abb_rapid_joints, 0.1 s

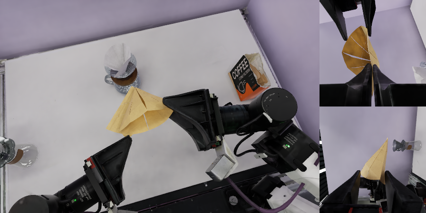R joints 24 62 53 9 -57 -89, 258 -52 388, 14 99 1, 0 1 -100, 48. L joints -41 49 47 -3 30 101, 215 45 360, 32 -94 -8, 11 12 -99, 1. Camera 138 -3 781, 31 -8 -95, -25 -97 0
T_ROB_R: MoveAbsJ [23.9,61.8,53.2,8.7,-57.4,-88.5], vmax, fine, tool0;
T_ROB_R: g_MoveTo 48.1;
T_ROB_L: MoveAbsJ [-41.4,49.3,46.7,-2.8,30.3,100.6], vmax, fine, tool0;
T_ROB_L: g_MoveTo 0.8;

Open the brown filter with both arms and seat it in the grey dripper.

T_ROB_R: MoveAbsJ [23.6,61.4,54.9,8.7,-56.7,-87.7], vmax, fine, tool0;
T_ROB_R: g_MoveTo 48.8;
T_ROB_L: MoveAbsJ [-41.4,49.3,46.8,-2.8,30.3,100.7], vmax, fine, tool0;
T_ROB_L: g_MoveTo 0.0;
